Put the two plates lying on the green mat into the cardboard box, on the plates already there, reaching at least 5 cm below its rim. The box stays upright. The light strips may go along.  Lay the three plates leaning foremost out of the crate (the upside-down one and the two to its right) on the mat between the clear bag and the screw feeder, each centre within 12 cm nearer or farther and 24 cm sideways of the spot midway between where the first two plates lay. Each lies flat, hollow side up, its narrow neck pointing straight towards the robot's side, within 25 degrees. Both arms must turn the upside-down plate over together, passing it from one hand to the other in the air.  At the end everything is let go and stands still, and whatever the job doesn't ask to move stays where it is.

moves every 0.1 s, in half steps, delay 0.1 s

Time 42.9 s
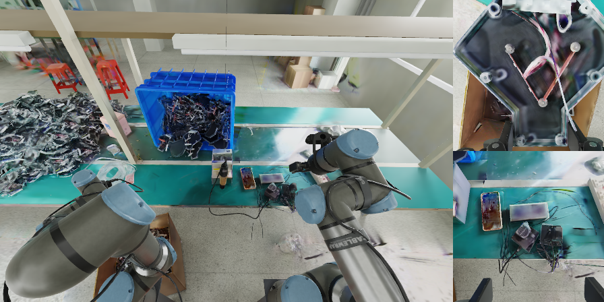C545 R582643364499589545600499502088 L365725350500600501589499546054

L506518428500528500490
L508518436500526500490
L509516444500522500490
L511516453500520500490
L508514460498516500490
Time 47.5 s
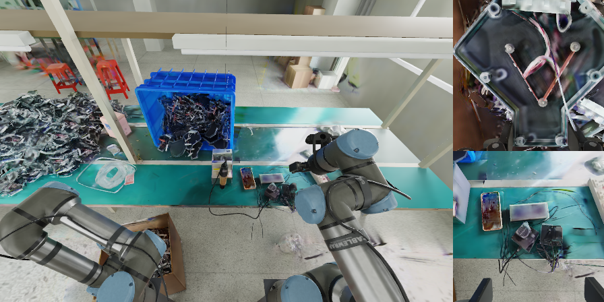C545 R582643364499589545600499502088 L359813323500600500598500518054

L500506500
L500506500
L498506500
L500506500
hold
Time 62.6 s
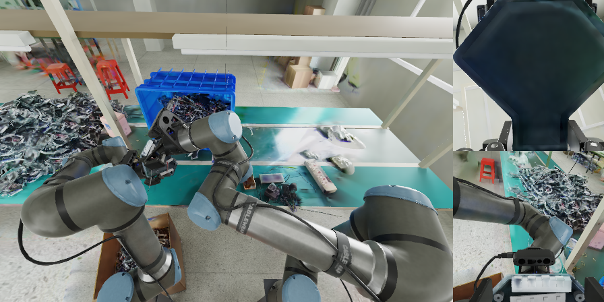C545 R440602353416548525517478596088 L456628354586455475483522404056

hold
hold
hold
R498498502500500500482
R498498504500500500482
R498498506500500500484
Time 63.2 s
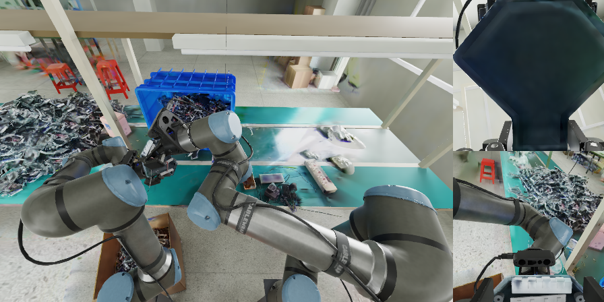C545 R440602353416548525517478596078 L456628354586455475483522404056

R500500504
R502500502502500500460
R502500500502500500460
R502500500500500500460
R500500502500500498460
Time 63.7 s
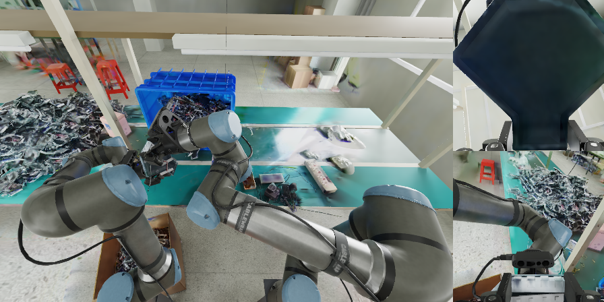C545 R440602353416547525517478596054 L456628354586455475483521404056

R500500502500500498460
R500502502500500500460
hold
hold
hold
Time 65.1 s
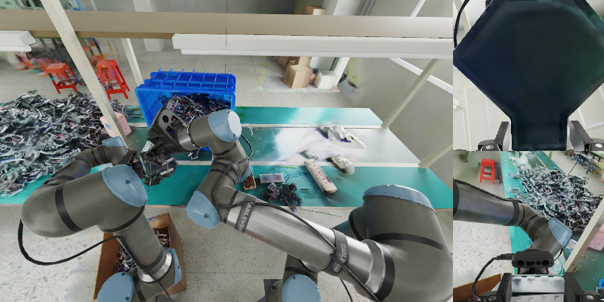C545 R440602353416548525516478596054 L456628354586455475483522404067

L494504502
L490506503
L482512507
L475514509
L482510507
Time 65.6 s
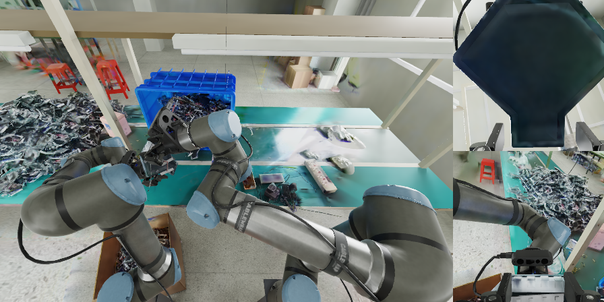C545 R440602353416548525516478596054 L454629355586455475483522404072

L477496513491492511500
L473484518483482521500
L462478524476476529500
L465478522476476529500
L465478522476476529500
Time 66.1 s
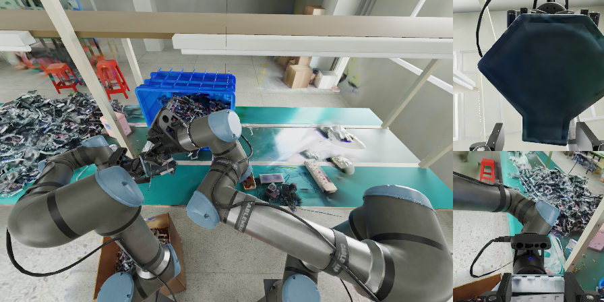C545 R440602353416548525516478596054 L447627358593465488491510401072

L465476522476476529500
L463476522474476528500
L463478522474476528500
L463478522476474529500
L463478522476474529500
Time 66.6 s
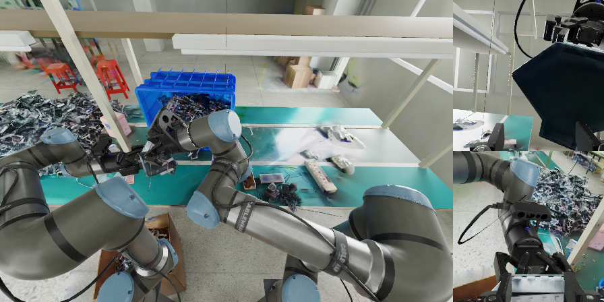C545 R440602353416548525516478596054 L439621363598487512510490401072

L461476522476474529500
L461476522474476528500
L461476522476476529500
L463478522476476529500
L461478522476476529500
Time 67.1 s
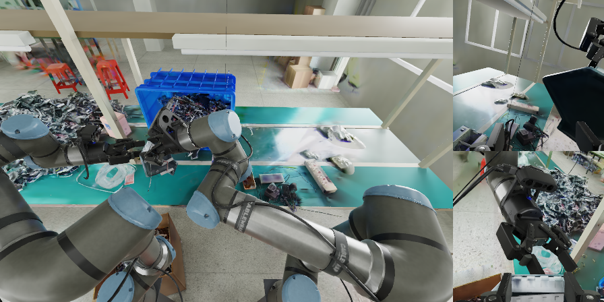C545 R440602353416548525516478596054 L430616367594513531533477409072

L461476522476476529500
L461476522476474529500
L461476522476474529500
L461476520474474526500
L461476520474476526500
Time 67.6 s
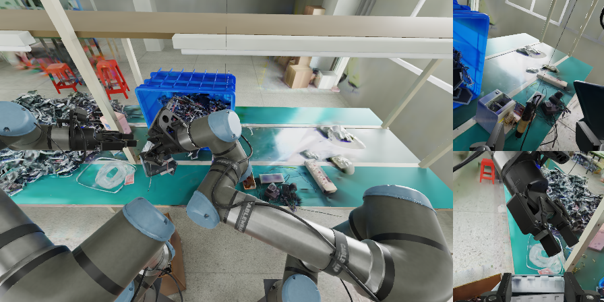C545 R440602353416548525516478596054 L421611372580541543556471423072

L463476520476476529500
L461476520476476529500
L461476518476476529500
L461476518476476527500
L461478520476476529500
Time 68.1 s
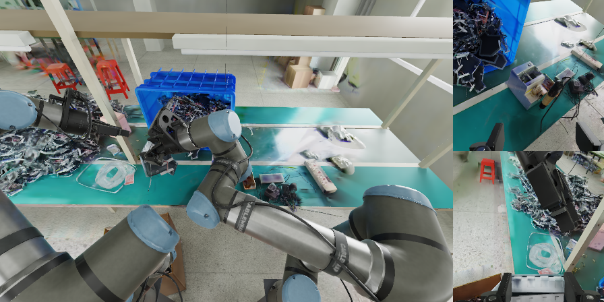C545 R440602353416548525516478596054 L412606376560566546576472441072

L461478520476476529500
L461478520474476528500
L459476520474476526500
L473486514485484517500
L488494507494492508500
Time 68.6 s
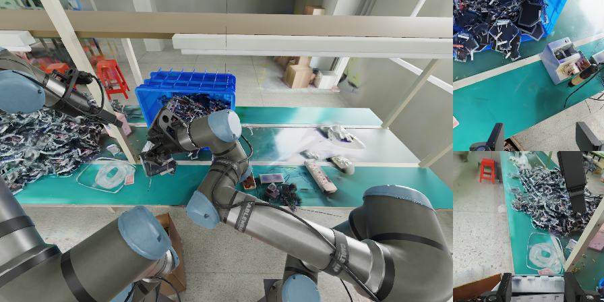C545 R440602353416548525516478596054 L404601380534585541590482462072

hold
hold
hold
R496508508498504498490
R482532535488510493490
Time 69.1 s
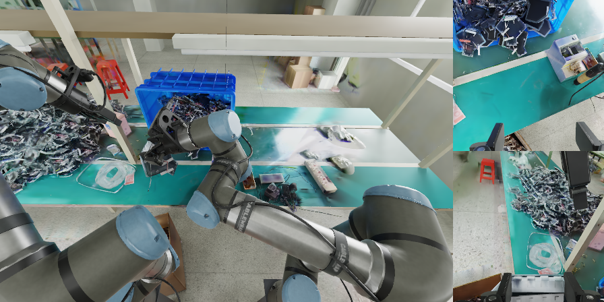C545 R440602353416548525517478596054 L403600381532586540592483464072

R463568574475522484490
R451606615461534478490
R449646647452546471490
R457684674446556469490
R474718691442566466490
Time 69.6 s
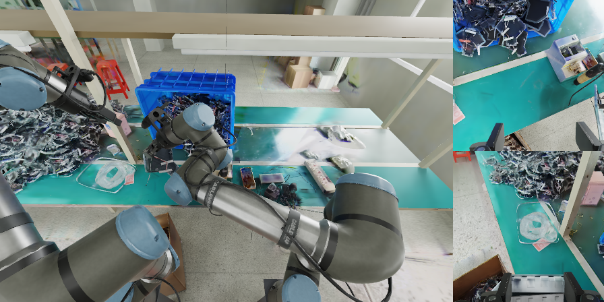C545 R432620372428564528534496594054 L403600381532586540592483464072

R500746698442572464490
R508664627463548476490
R527674622463550476490
R548702629460558471490
R543676615465550476490
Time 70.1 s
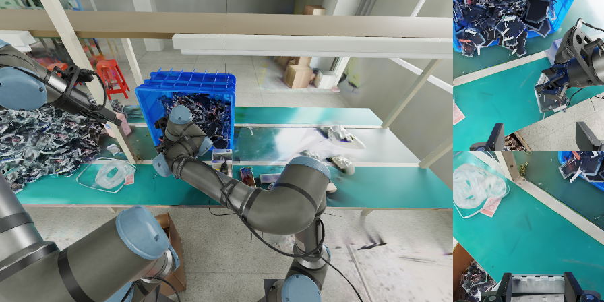C545 R432670411463590524577515562054 L403600381532586540592483464072

R556672598469550476490
R572686593470554474490
R603738613462568468490
R597700582470556472490
R581652555477542479490
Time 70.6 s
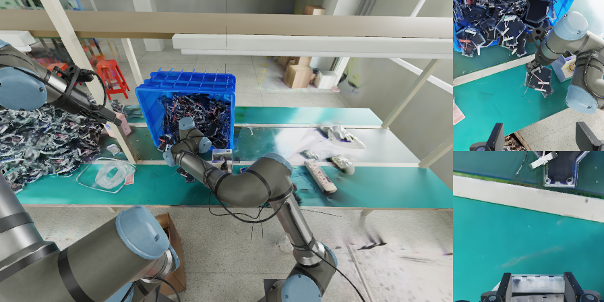C545 R449716436492599507598507517054 L403600381532586540592483464072

R552594529487526487490
R523542511494512494490
R504510502
hold
hold
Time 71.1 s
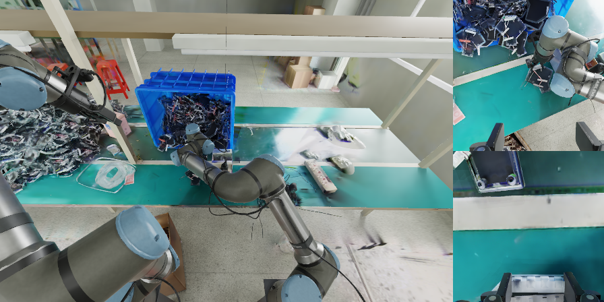C545 R458733441500600500600500501054 L403600381532586540592483464072

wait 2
R498512500
R498524500498498500490
R498530500
R500522498
R500512500
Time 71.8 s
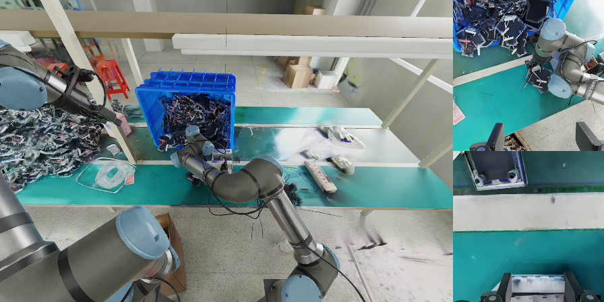C545 R457736441501600499600499502054 L403600381532586540592483464072

R500508500
R500504500
R500502500500500502519
R500500500500500502519
R500498500500500500519
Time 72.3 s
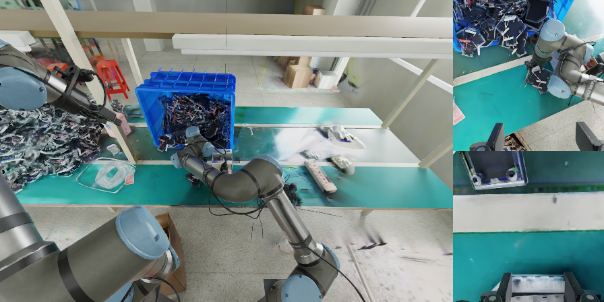C545 R457738441500600499600500502057 L403600381532586540592483464072

R502496502502500500512
R502474498
R500456492
R491434455500500500515
R479432421500500500515
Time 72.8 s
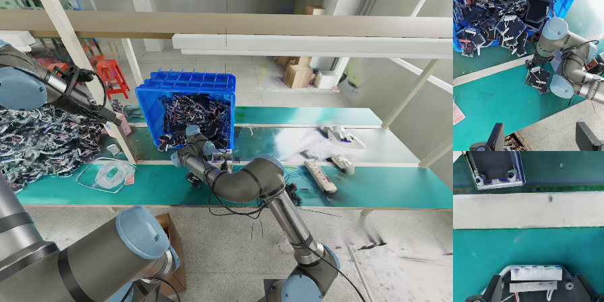C545 R458733440500600500600500502073 L403600381532586540592483464072

R476428394500500500513
R480428395
R488428395
R490428395
R498430396
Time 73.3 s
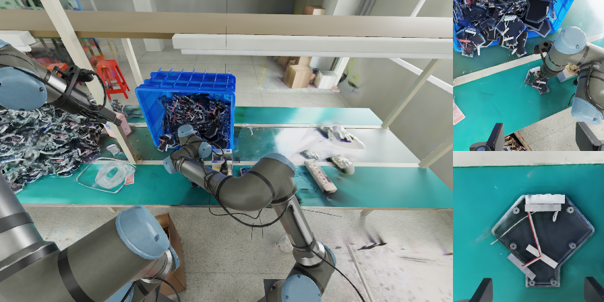C545 R454718418500600499600500501087 L403600381532586540592483464072

R500430394
R508428396
R512426397
R520424399
R524426399
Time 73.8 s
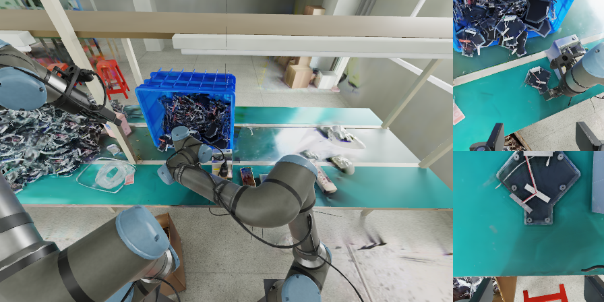C545 R455701394500600500600500501087 L403600381532586540592483464072

R532424404
R536424406
R546422411
R549422415
R559420421499500516500
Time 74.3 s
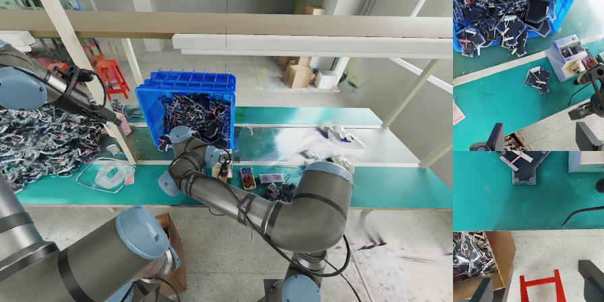C545 R464684373500600500600500501087 L403600381532586540592483464072

R561422426498500534500
R570420434499500546500
R574420440499500546500
R581422449501500544500
R585424455499500544500
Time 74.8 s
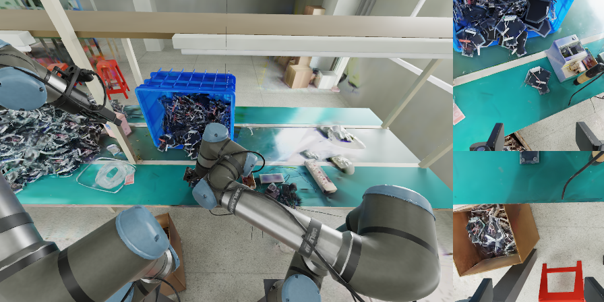C545 R479666357473596499596527501087 L403600381532586540592483464072

R590424463499500544500
R594426470499500546500
R559454484500500528500
R524482493501500512500
hold
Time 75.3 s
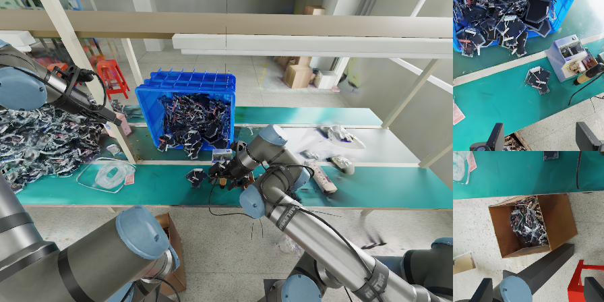C545 R497651350445584499584555501087 L403600381532586540592483464072

hold
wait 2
L498504508
L488514525
L477532553
L467552582
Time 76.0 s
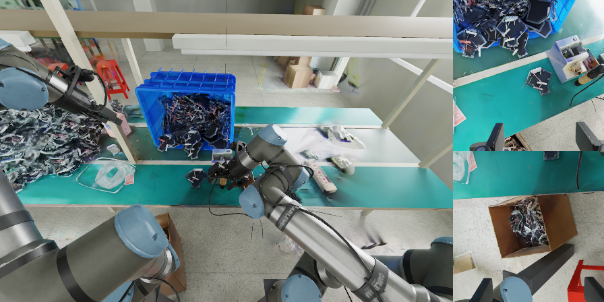C545 R496651350445584499584555501087 L402602384532586540592483464072

L463572610498502500500
L464592632496502502500
L471614648
L482634663
L499654672498500502500
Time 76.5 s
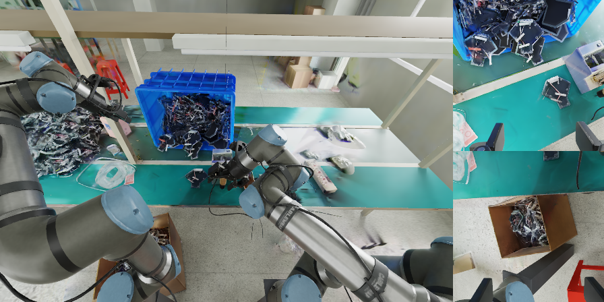C545 R496651350445584499584555501087 L394621412532587539591483463072

L519670674
L540686669
L558696660498498502500
L575702645
L588702626
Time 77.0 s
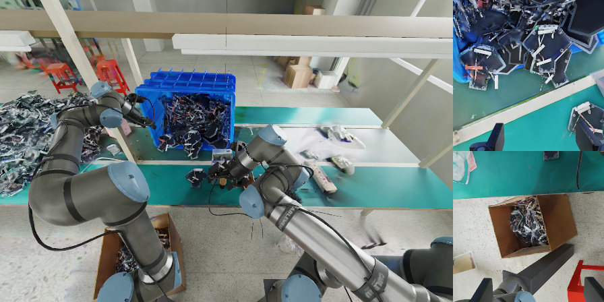C545 R496651350445584499584555501087 L401661450530588538592484464072

L598700604
L601688584
L598672564
L589650548
L576624531502500500500
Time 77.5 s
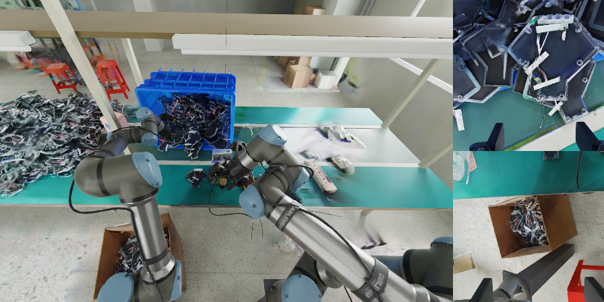C545 R496651350445584499584555501087 L423704472530588538592484464072

L559594520
L537558510
L516528503
L504508500
hold
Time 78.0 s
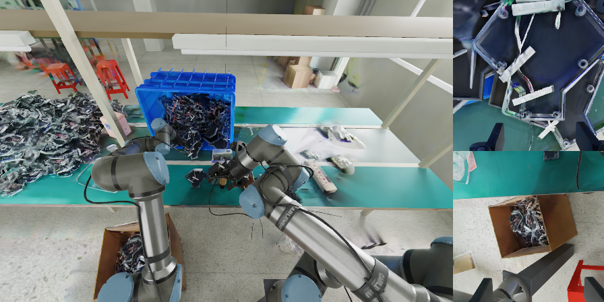C545 R496651350445584499584555501087 L434720475530587538592485464072

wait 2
L508516506502498496500
L523546519509498491500
L531556522511500489500
L521538513506502494500
L508512502
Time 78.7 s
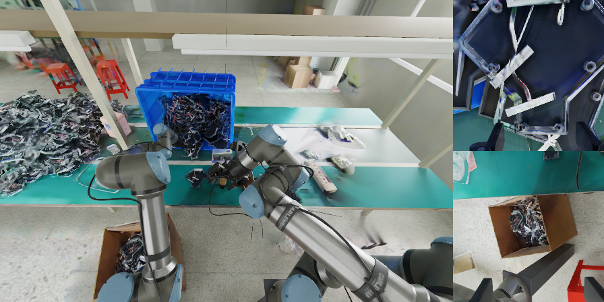C545 R496651350445584499584555501087 L437726478534584543591482463072

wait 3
L502506500
L504510502500498500500
L504510502500498500460
L502504502500498498460
L500502500498500498460
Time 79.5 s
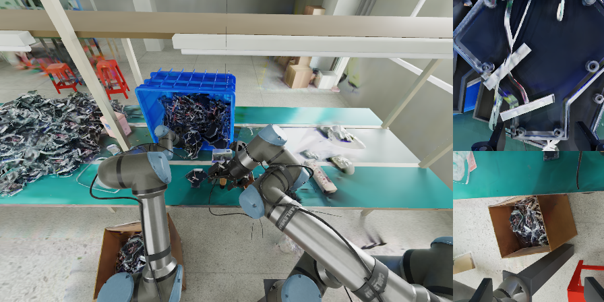C545 R496651350445584499584555501087 L438728479534584543591482464070

L500500500500500500460
L498500500500500500460
L498500500500500500460
hold
hold
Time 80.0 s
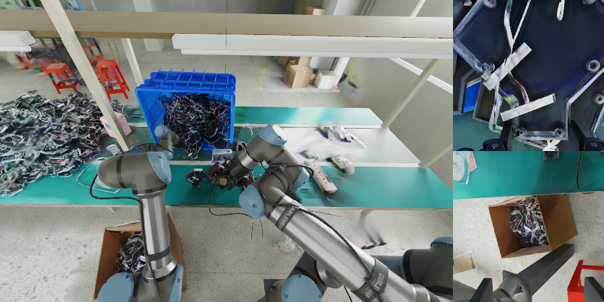C545 R496651350445584499584555501087 L438728479534584543591482464055

hold
hold
L493482492
L485464481
L472428464
L465406456
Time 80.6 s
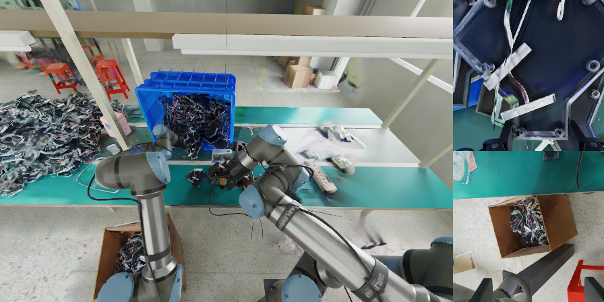C545 R496651350445584499584555501087 L436725477534584542591481464055

L474428468
L489468487
hold
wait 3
L471510480496496504490
L403542420479482515490
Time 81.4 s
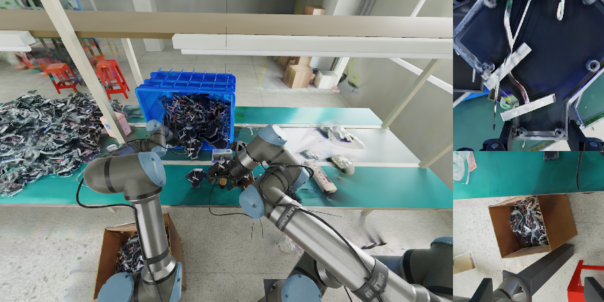C545 R496651350445584499584555501087 L432715471534584542591481464055

L320576331458468527490
L360556363467474520490
L351560319461472522490
L350562274452472525490
L372552302459476522490
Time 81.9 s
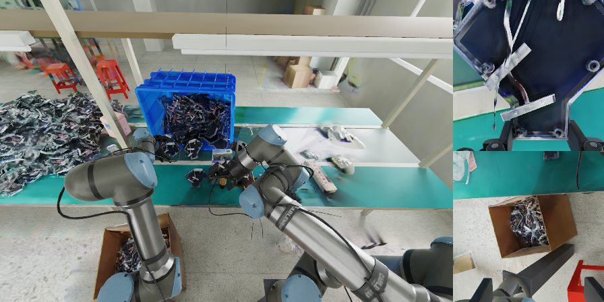C545 R496651350445584499584555501087 L401729439513597522599490486055

L412532332467482516490
L445520380477488511490
L454516399479490509490
L489500477494498504490
hold
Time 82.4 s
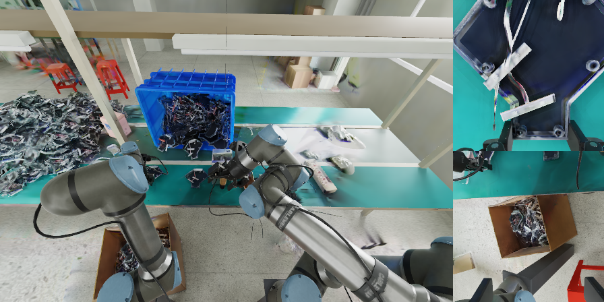C545 R496651350445584499584555501087 L384736406501600500600499500055

hold
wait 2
L500512502
L500524504502498500490
L500530504
L502522500
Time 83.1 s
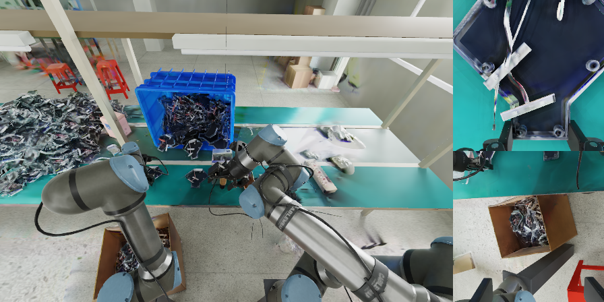C545 R496651350445584499584555501087 L383738407500600500600500500055

L500514498
L500508498
L500508498
L500504500500500500517
L500504500500500500517
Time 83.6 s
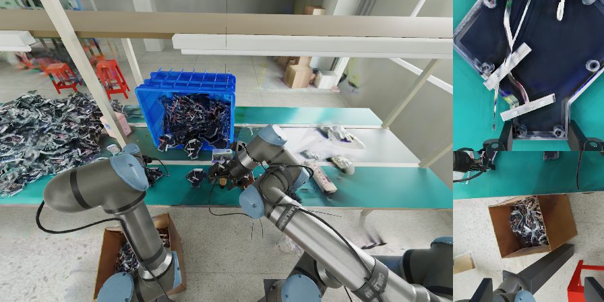C545 R496651350445584499584555501087 L384740407500600501600500501055

L500502500500500500517
L500502500500500500511
L500456498
L500410498
L500416502
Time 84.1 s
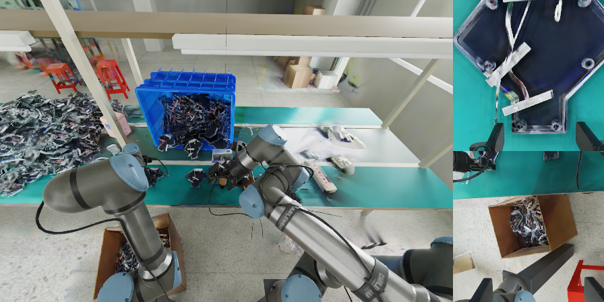C545 R496651350445584499584555501087 L384737406500600500600500501072

L500462502
hold
hold
L511500521504498498500
L544502573514494493500
L593506642527488486500
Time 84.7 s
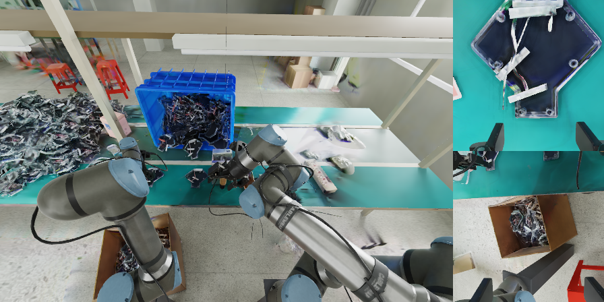C545 R496651350445584499584555501087 L385730409501600502600499502072

L649506691537486478500
L694504710542486471500
L720500700540488464500
L724498670532490462500
L695496624524494465500
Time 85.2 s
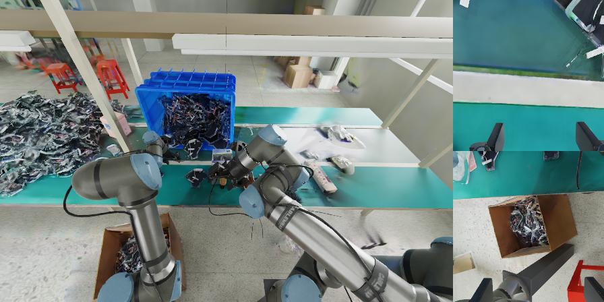C545 R496651350445584499584555501087 L423730451519593532597477509072

L634496572513498477500
L562498530507500488500
L516500507
hold
hold
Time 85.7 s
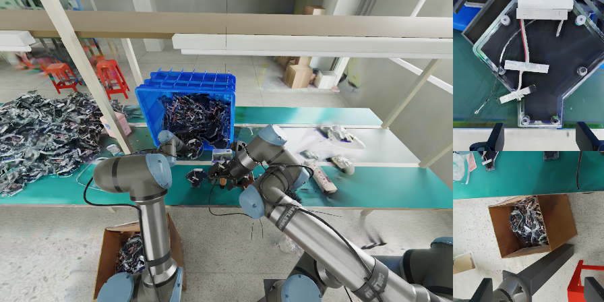C545 R496651350445584499584555501087 L445729464531586540593463507072

hold
L506516506500502498500
L519540519502506498500
L525550524502506496500
L519530515
L508508504
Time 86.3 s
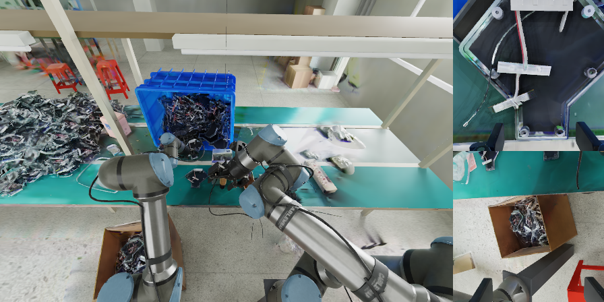C545 R496651350445584499584555501087 L448736467533586540592462505072

L502498502
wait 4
L504504502
L506508504502502502500
L504506502502502502460
L500502502502500502460
L500500500500500500460
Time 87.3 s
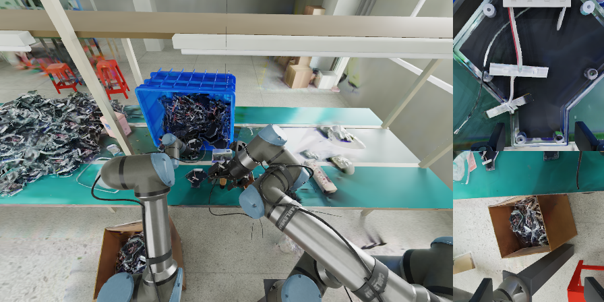C545 R496651350445584499584555501087 L449737467533585540592462504063

L500500500500500500460
L500500498500500500460
L500500500500500500460
hold
hold
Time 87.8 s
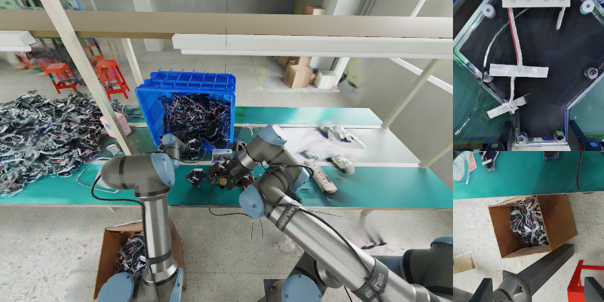C545 R496651350445584499584555501087 L449737468533585540592462504055

hold
hold
L493482492
L485462481
L472428466
L465406458
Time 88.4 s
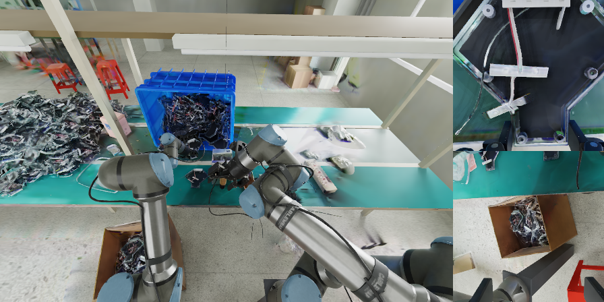C545 R496651350445584499584555501087 L448733465533585540592462504055

L474430470
L487468487
hold
hold
L487508475496500506490
L457526409483502519490
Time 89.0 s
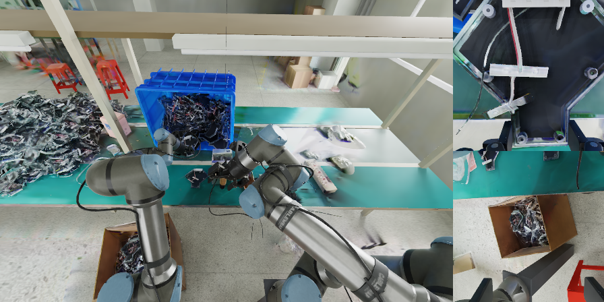C545 R496651350445584499584555501087 L444723460533585540593462504055

L421546317468504534490
L398554239455510545490
L396552205449516547490
L414538228454518539490
L444522306466514526490
